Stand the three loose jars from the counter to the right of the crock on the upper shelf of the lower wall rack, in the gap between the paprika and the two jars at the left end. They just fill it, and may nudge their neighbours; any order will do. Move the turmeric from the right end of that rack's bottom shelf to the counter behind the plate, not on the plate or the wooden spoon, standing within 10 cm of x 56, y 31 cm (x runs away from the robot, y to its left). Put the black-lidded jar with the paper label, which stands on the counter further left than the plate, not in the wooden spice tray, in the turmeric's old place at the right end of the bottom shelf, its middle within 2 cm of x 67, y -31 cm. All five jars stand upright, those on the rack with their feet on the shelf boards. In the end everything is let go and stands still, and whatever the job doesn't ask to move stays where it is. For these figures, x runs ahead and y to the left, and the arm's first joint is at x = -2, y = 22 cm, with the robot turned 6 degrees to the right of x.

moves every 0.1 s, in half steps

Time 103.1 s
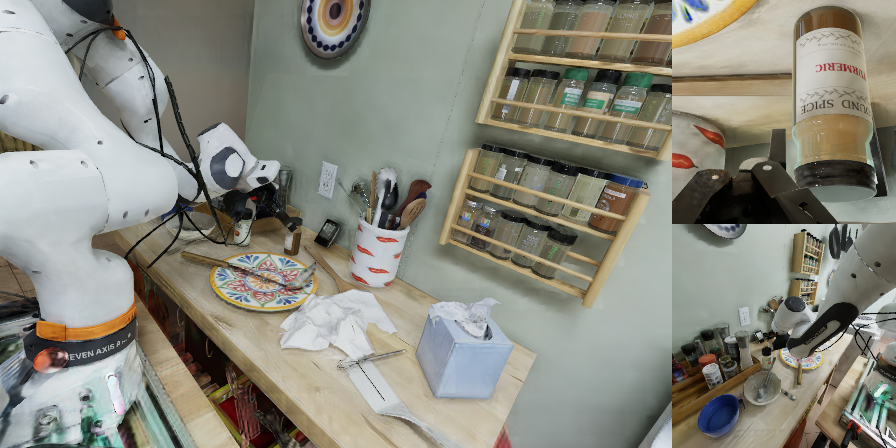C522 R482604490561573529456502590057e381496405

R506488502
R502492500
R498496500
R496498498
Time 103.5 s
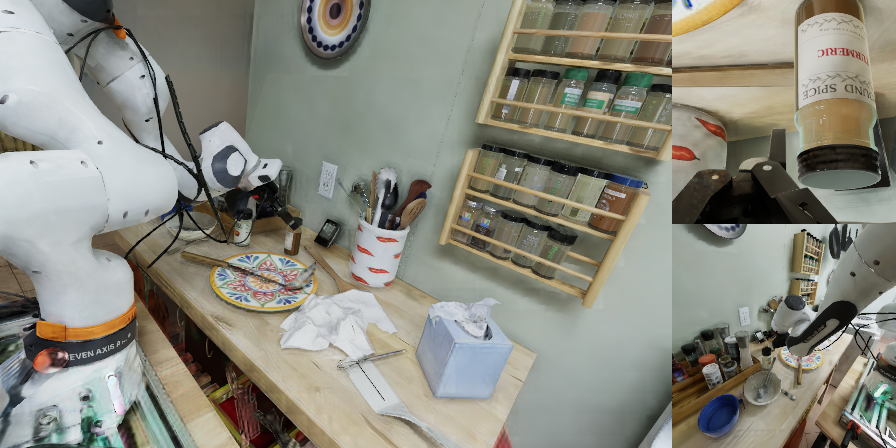C522 R483603491562573529456501590057e380496404

R472474488
R446448478
R420442474496492506500
R404450469494488510500
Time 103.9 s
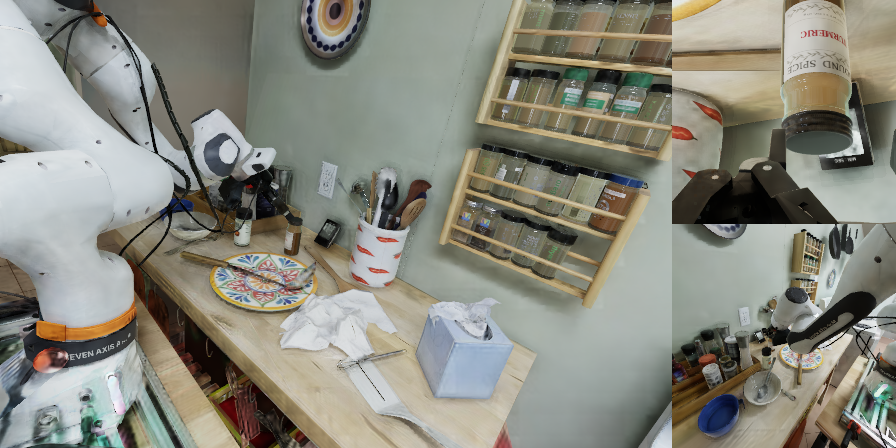C522 R476595491562573530455502589057e376494397

R410470469494488512500
R412482469492486516500
R414488471490486520500
R418492476488484520500
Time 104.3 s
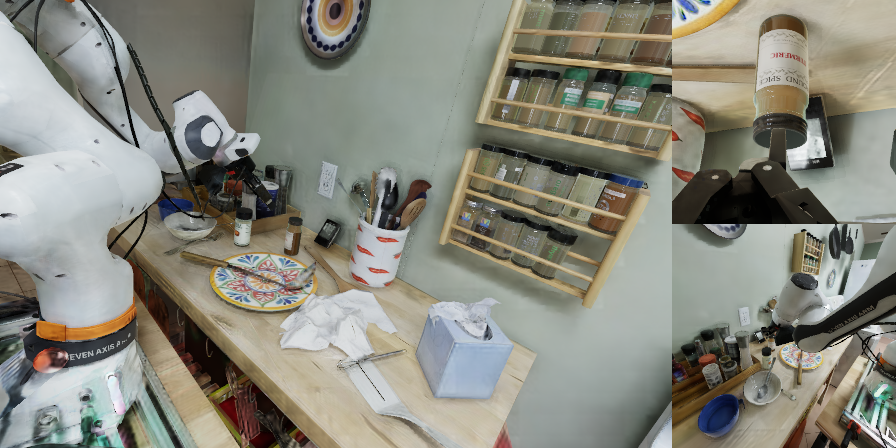C522 R463590489556577531449502586057e373489384

R412494477488484522500
R412496479488482522500
R416498481488484520500
R440502482490488516500
